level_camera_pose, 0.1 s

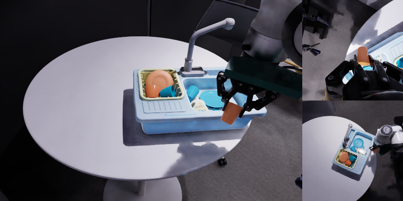R 225 359 391, -7 100 4, -89 -8 45, 40. Camera 502, 2 65 76, 100 -3 0
R556590348493600504411492545040

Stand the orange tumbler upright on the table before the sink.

R567587342501598519406494534000
